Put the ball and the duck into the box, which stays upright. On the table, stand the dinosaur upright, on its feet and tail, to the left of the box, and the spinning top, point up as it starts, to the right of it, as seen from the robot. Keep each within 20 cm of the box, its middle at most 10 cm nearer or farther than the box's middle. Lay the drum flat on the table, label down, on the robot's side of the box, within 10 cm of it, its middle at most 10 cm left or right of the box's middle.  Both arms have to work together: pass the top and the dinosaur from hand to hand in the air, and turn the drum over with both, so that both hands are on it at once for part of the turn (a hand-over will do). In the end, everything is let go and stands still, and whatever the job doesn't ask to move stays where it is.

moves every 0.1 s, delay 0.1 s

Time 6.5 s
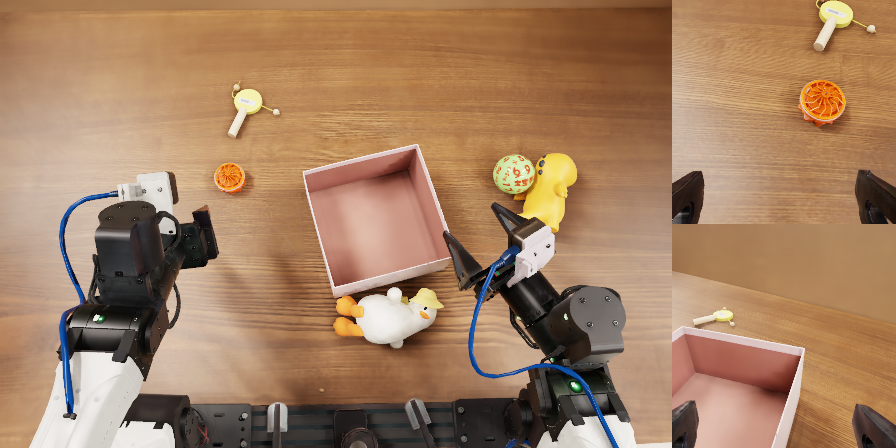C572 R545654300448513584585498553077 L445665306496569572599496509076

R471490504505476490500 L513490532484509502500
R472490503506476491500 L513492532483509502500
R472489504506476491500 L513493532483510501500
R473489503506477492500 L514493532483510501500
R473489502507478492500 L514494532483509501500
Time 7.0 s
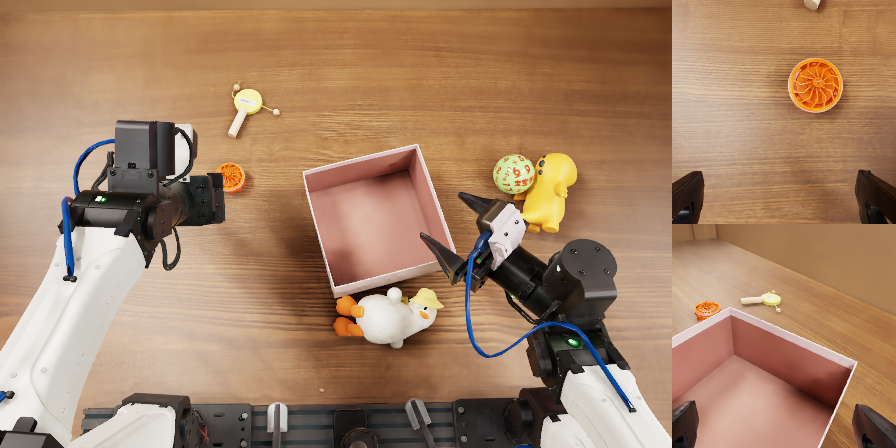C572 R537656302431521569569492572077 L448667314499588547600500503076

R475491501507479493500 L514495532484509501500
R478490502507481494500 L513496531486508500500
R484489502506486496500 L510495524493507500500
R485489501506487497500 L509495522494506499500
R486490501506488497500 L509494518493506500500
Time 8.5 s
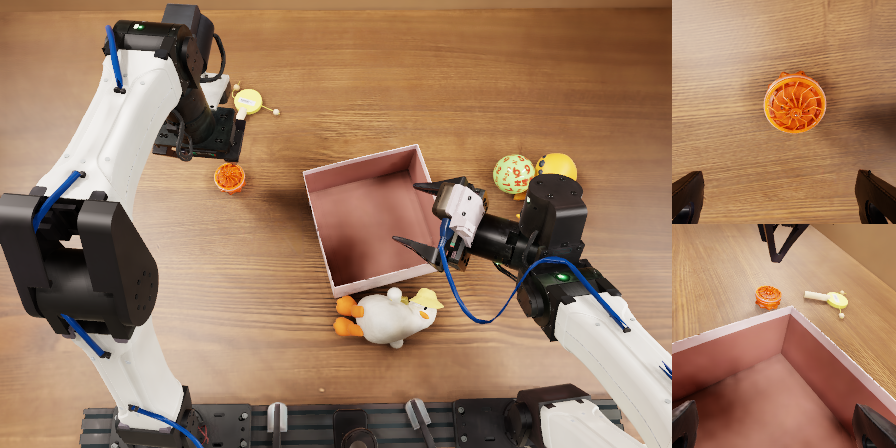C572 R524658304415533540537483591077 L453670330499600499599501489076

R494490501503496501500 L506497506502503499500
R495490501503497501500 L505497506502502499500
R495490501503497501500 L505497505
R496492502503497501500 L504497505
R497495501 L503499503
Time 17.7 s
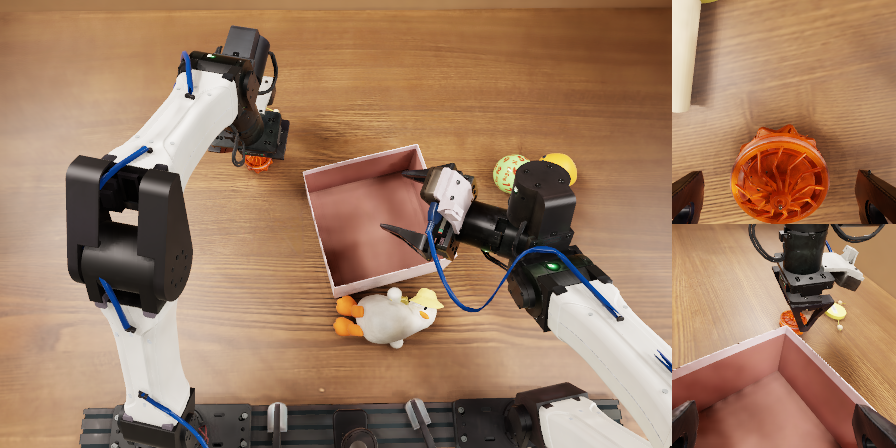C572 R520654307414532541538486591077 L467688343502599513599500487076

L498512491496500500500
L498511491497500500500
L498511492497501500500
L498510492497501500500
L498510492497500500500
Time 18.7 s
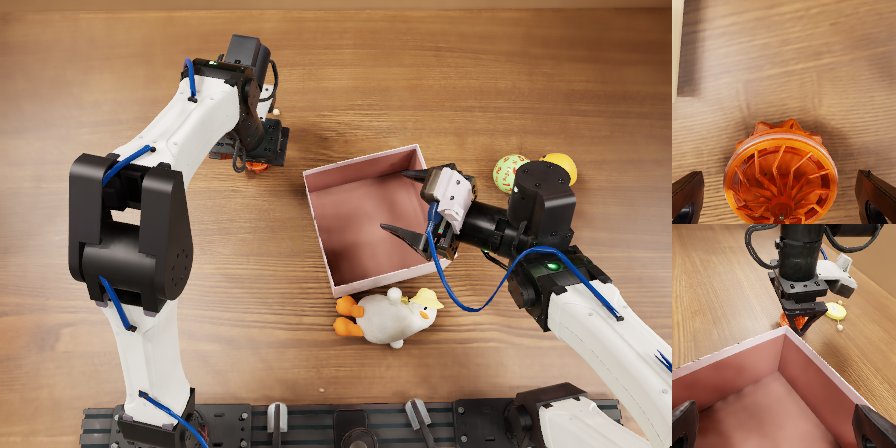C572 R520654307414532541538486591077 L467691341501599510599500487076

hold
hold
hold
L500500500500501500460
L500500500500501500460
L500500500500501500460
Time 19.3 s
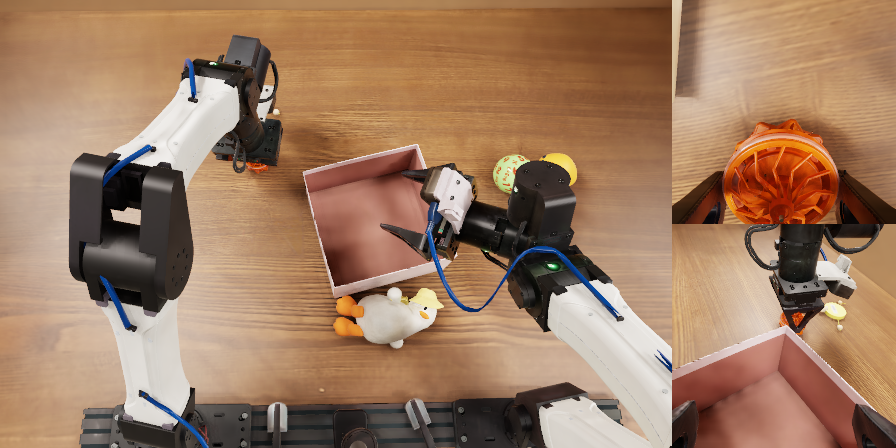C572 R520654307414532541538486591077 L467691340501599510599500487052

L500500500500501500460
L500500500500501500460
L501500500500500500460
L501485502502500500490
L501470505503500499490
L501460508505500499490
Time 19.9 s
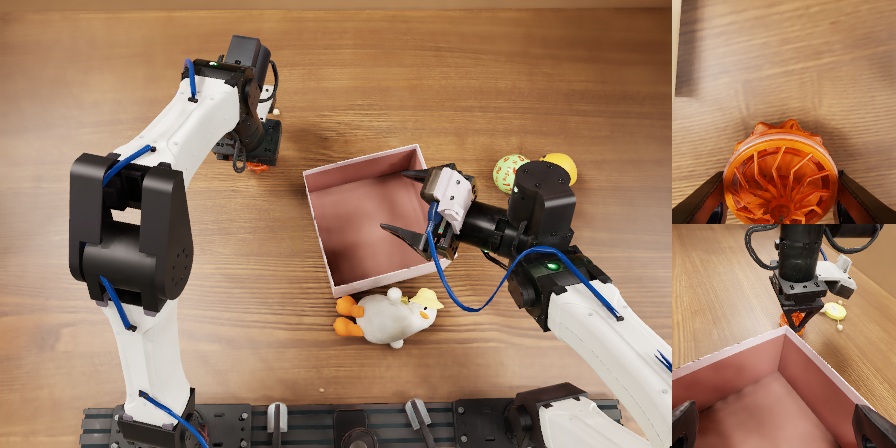C572 R520654307414532541538486591077 L467691340501599510599500487051

L502446512507500499490
L502435514509500498490
L502429513510500498490
L503425509509500498490
L505423505507500498490
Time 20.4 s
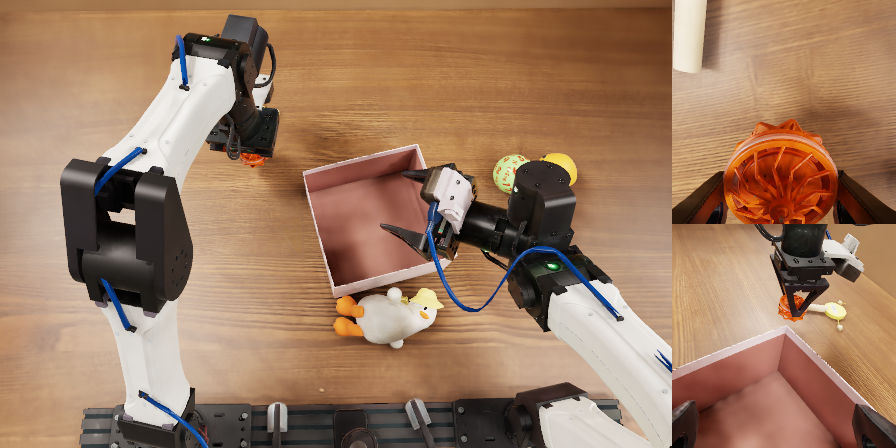C572 R520654307414532541538486591077 L467680339500600504599500486051

L504435506508500497490
L516447502510502493490
L528456491508504489490
L529457487507505489490
L535463480507506486490
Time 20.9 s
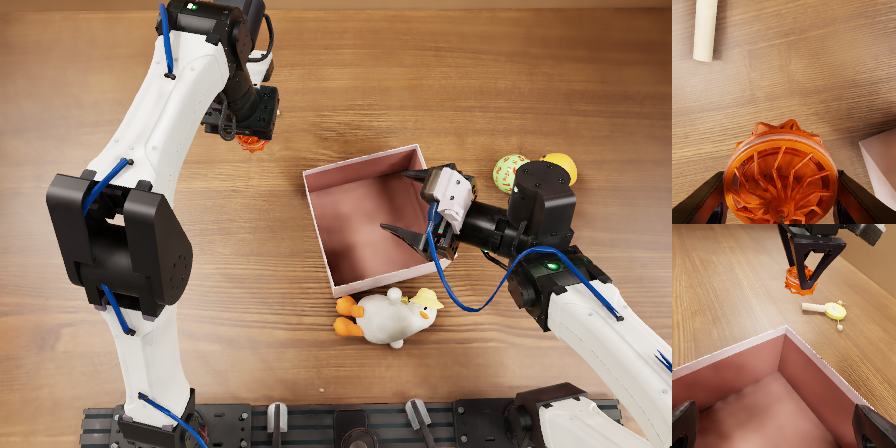C572 R520654307414532541538486591077 L469668339503600505599498485051

L538473476505507485490
L540479474504508484490
L542480474503508483490
L540478475503508483490
L538476476504507484490
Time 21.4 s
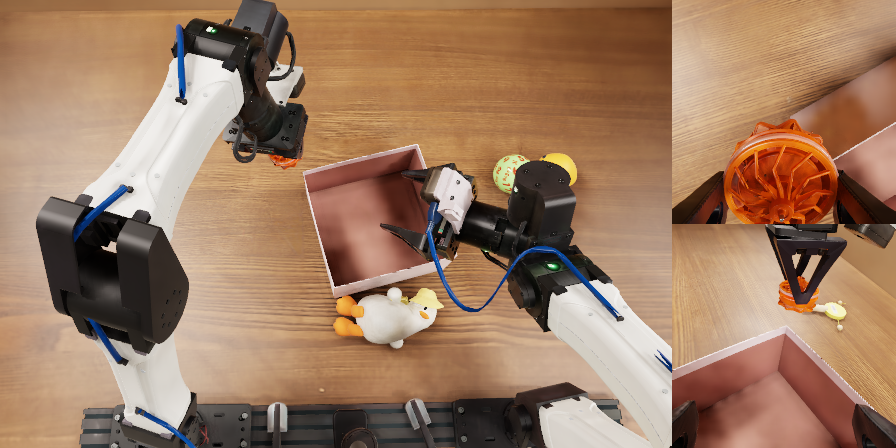C572 R520654307414532541538486591077 L483665329521598505595481475051

L536476478504507484490
L535476478504506485490
L532476480504506486490
L530476480503505487490
L527476482503504487490
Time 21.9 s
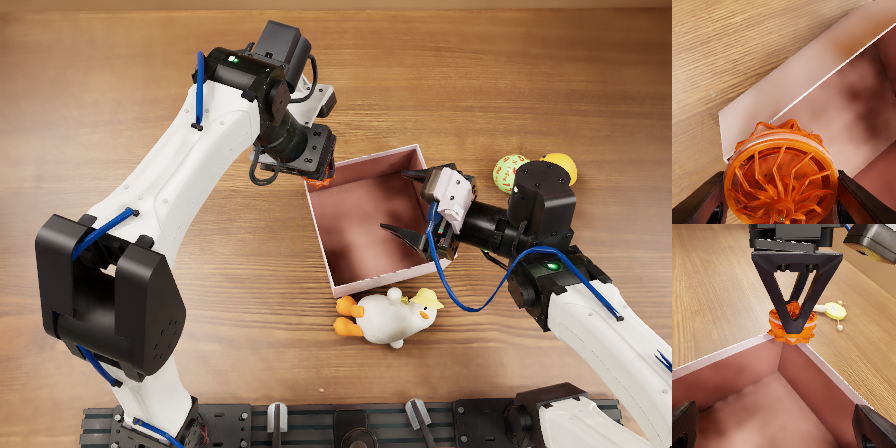C572 R520654307414532541538486591077 L494665323534594503589469467051

L525476484503503488490
L518477488503502490490
L516477489503501491490
L515477489503501491490
L514477490503501492490
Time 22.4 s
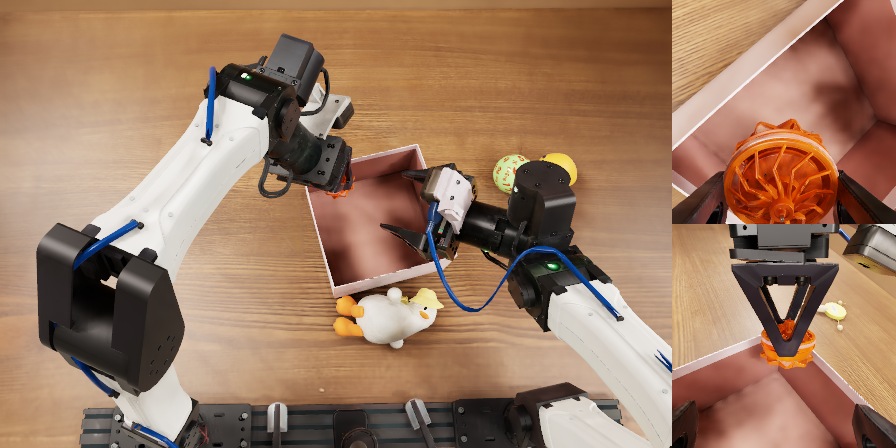C572 R520654307414532541538486591077 L501665318543590501584461463051

L514476491503501492490
L513477492504501493490
L512477492504501493490
L511477492503501494490
L510477493503500494490
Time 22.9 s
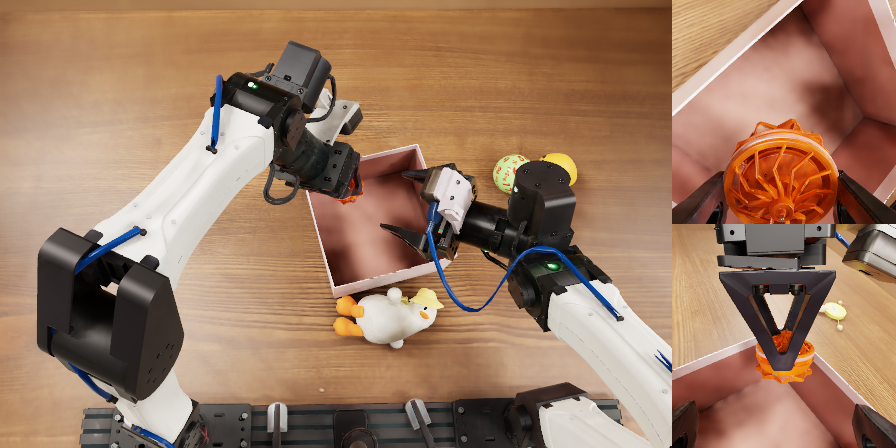C572 R520654307414532541538486591077 L505664316547588500581457461051

L510477493503500494490
L510477492503500493490
L509477494504500494490
L507477495504500494490
L506477496504500495490
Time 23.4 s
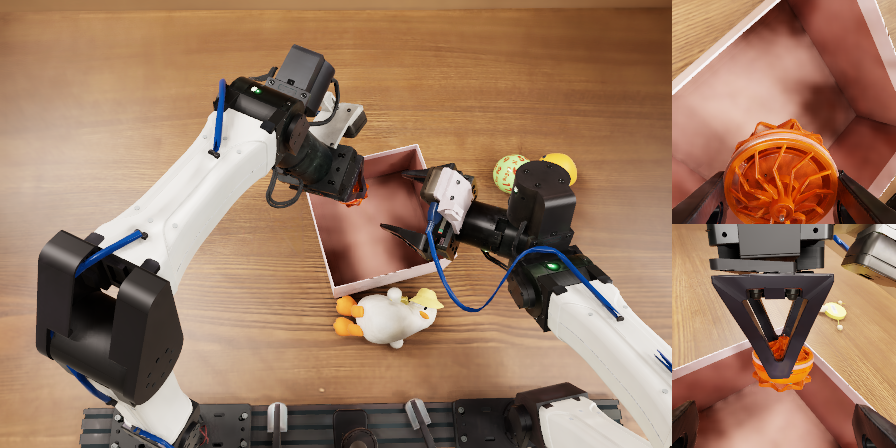C572 R520654307414532541538486591077 L506664315549587499580455460051

L506478496503500495490
L506478496503500496490
L505481497503500496490
L503487498502500497490
L501494499
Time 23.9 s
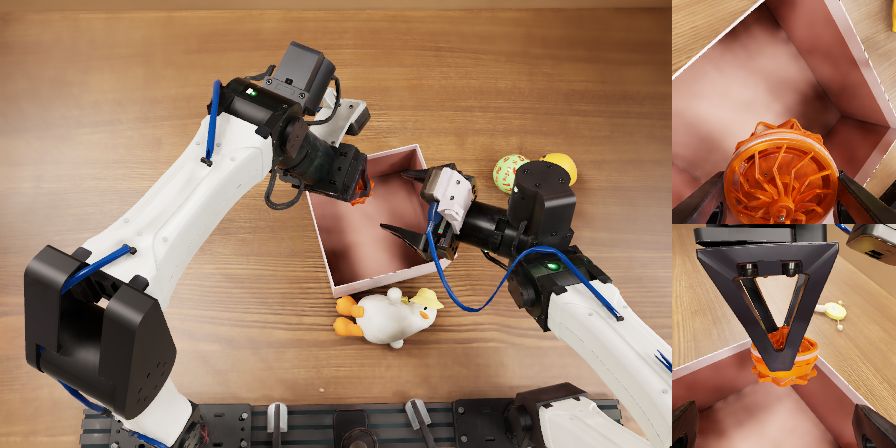C572 R520654307414532541538486591077 L507660314551586502579454459051

hold
hold
hold
R495501504
R491502507500501501500
R485505511
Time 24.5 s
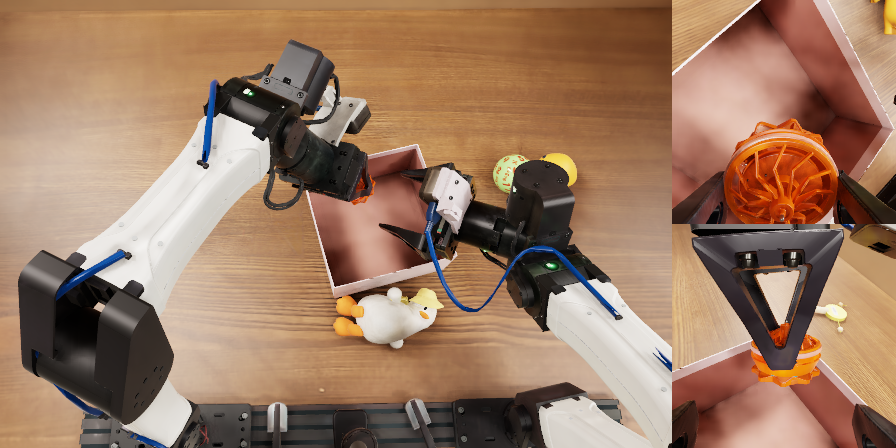C572 R520654307414531540538486591077 L508658313553585502578453459051

R483508514497503500500
R484510516496504499500
R486509516497505499500
R493506513498505499500
R494505512498505499500
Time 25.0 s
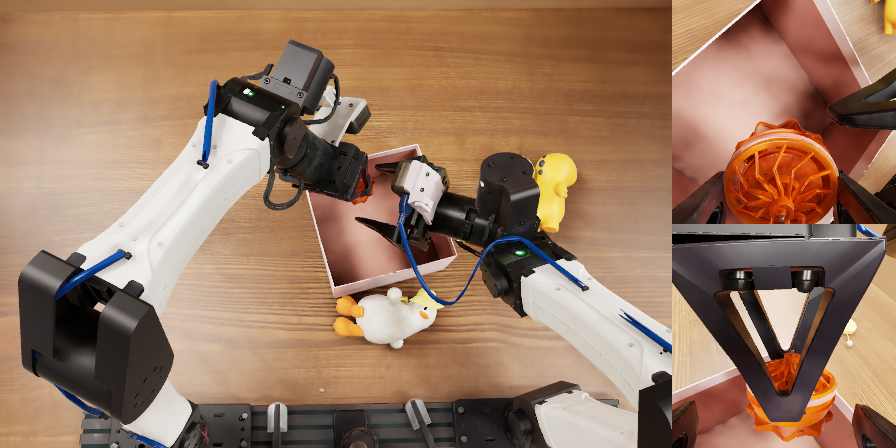C572 R511656310412530538535485593077 L508658313553585502578453459051

R494504512499505500500
R494504510499505500500
R496506509497505499500
R496505509497504499500
R497504509498504500500
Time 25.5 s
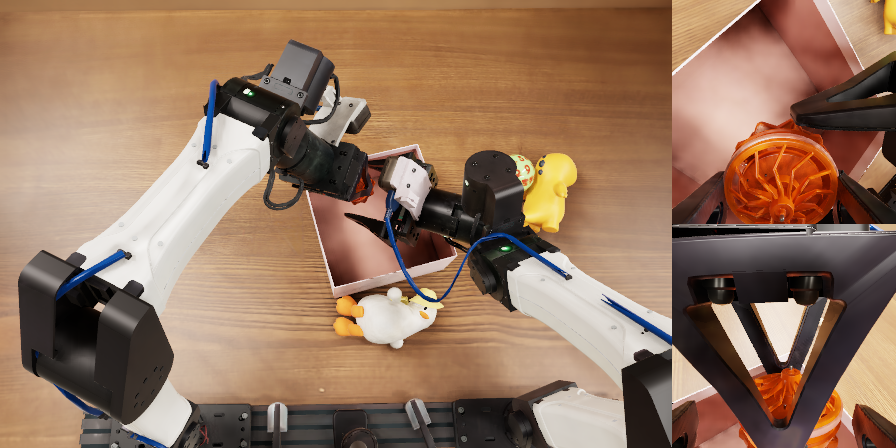C572 R508657312413531538535485592077 L508658313553585502578453459051

R497504508499504500500
R498504508498504499500
R498504508498504499500
R498503508498504499500
R499504506498504499500
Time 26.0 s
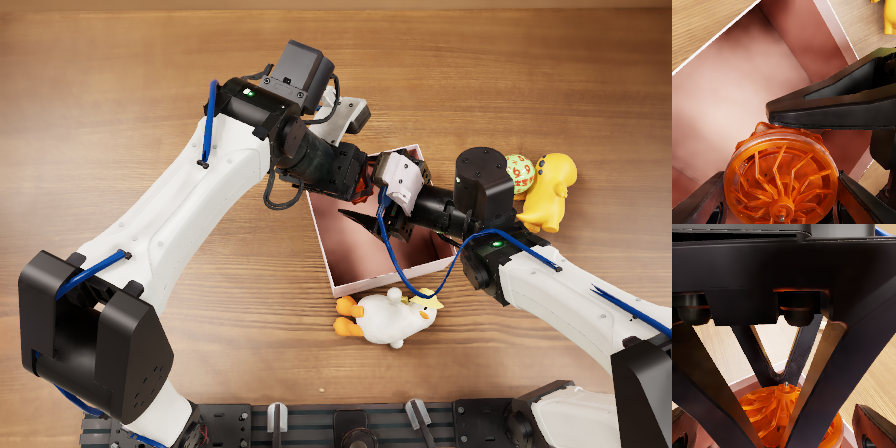C572 R506658314413530538536485592077 L508658313553585502578453459051

R501503506498504500500
R502503506499504500500
R502503505499504500500
R503503505498504499500
R503504504498504499500
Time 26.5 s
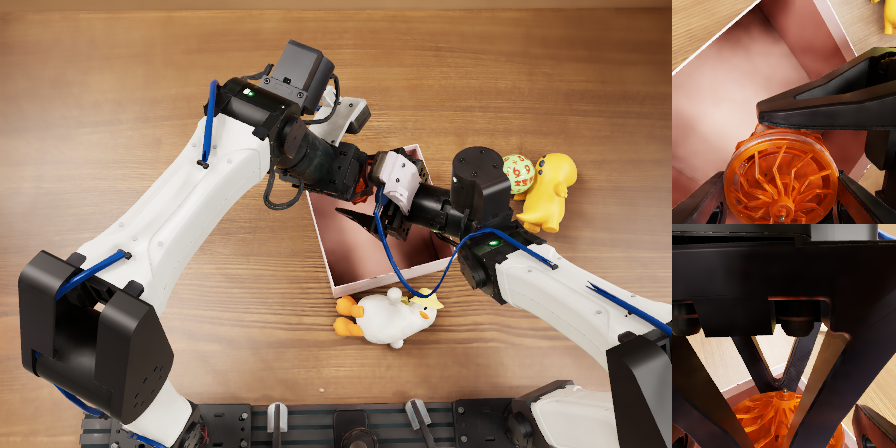C572 R505658314413530539536485592077 L508658313553585502578453459051

R502504503498503499500
R501503502
R501502501
hold
hold
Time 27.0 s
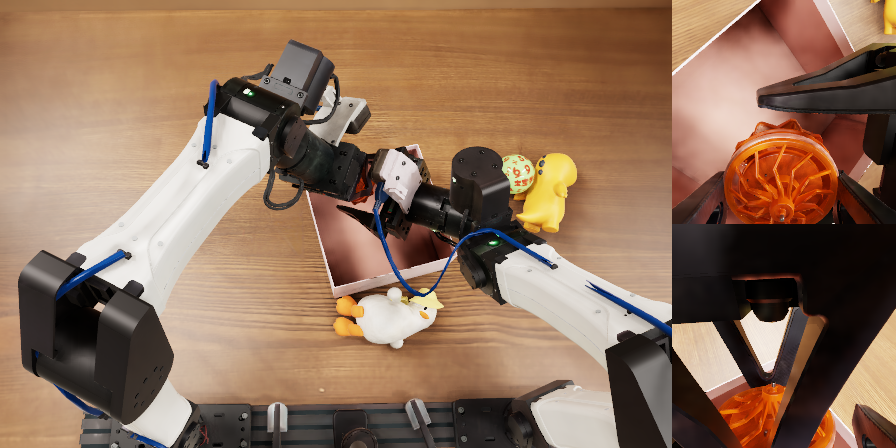C572 R505659315414531541539486591077 L508658313553585502578453459051

hold
hold
R500499500500500500460
R500499500500500500460
R500499500501500500460
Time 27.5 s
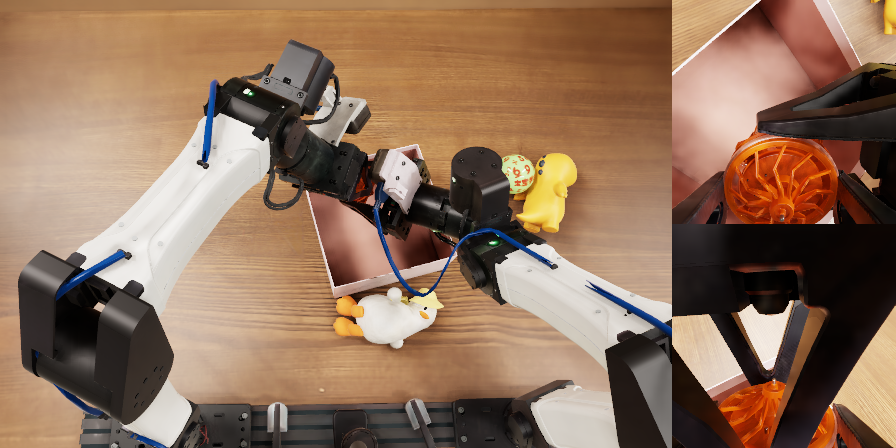C572 R506659315415532541539487591054 L508658313553585502578453459051

R500499500501500500460
R500499500501500500460
R500499500501500500460
hold
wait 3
L500501500500499501516
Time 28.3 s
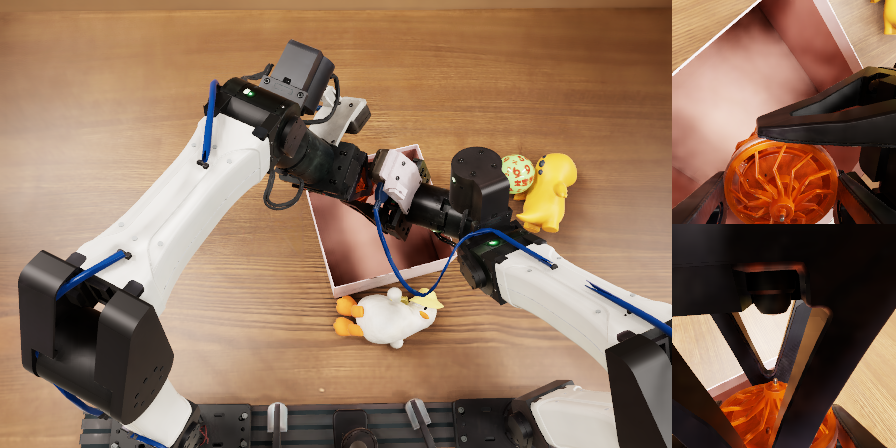C572 R506659315415532541539487591052 L508658313553585502578453459051

L500501500500499501516
L500501500500500501513
hold
hold
hold
L494487502501500500500
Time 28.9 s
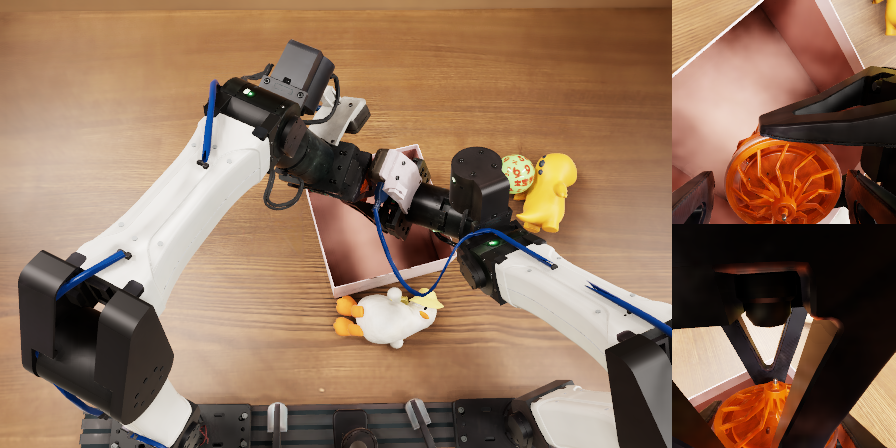C572 R506659315415532541539486591052 L508659314552585503578453459065

L487473505502499499500
L489470509504499498500
R503498499 L485465504507503499500
R505496498500501501490 L480462493506506501500
R505495498 L484467495507506500500
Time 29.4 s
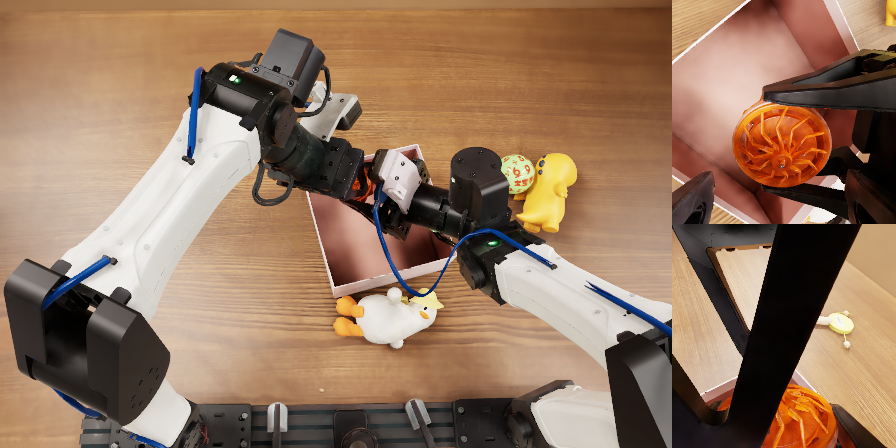C572 R505659315415532541539486591052 L503653311549587498580454461065

R518490493500502501490 L494478497512508500500
R530487487498503501490 L500492493512510503500
R538484484498504501490 L502502487511511505500
R539486483498503502490 L504508481511513507500
R540492482498502502490 L504510480511514508500
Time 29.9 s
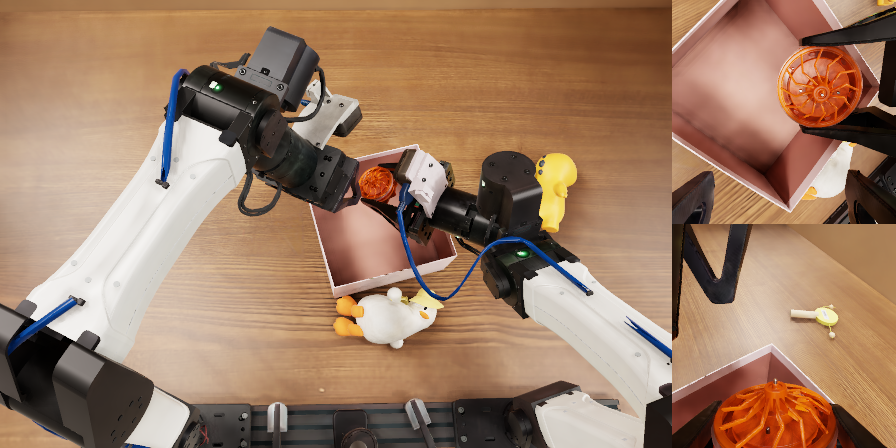C572 R515654313417532546544488589052 L502648306547588503577461449065

R536498482498501502490 L503509482510513508500
R535503481499500502490 L503509482510513508500
R535507480499500503490 L503510481511513508500
R530508482498499503490 L502509483510512507500
R529512482498499503490 L502509482511512508500
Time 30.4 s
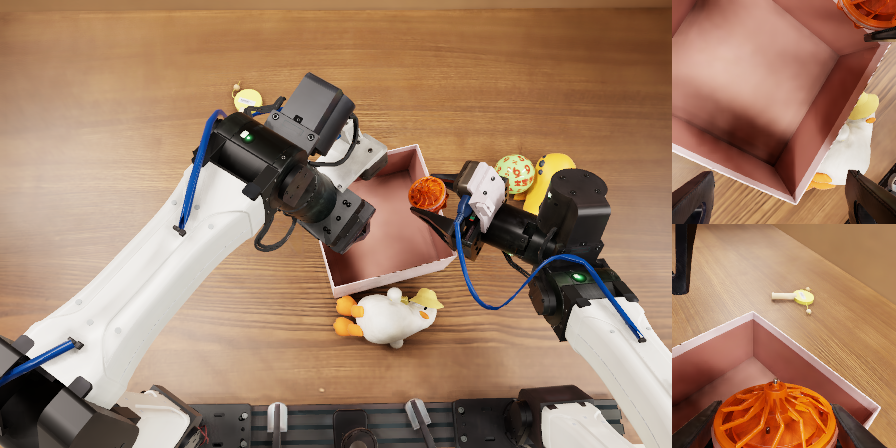C572 R532653308421532552552491585052 L505652297539592506569475433065

R530515481499499503490 L502510481511513509500
R524515482499498502490 L501509483510511508500
R523516482500497502490 L502510483511512508500
R525518482502498503490 L503512481512513509500
R519515485502498503490 L501509484509511508500
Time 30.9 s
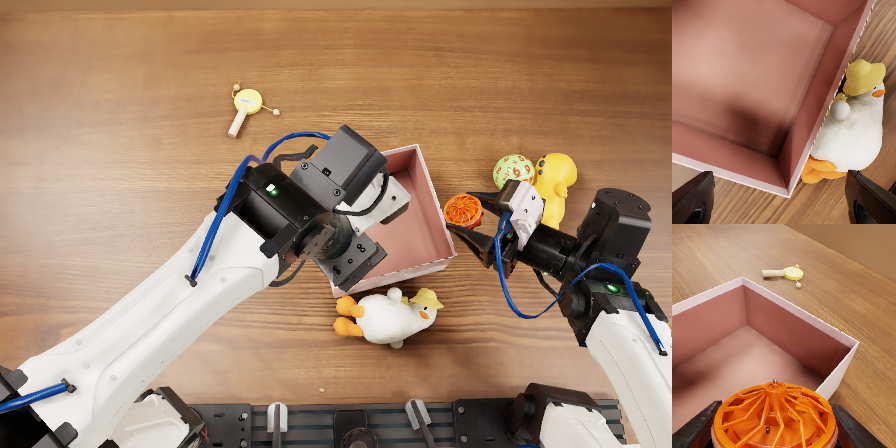C572 R543658305422533554556495583052 L507655290533594511561488421065

R516519484501497503490 L501510484510511509500
R519522484501498503490 L502511483512512509500
R522527485501499503490 L504513477513514510500
R520527485503498503490 L503512479513514510500
R516525486505498503490 L502511482513513510500
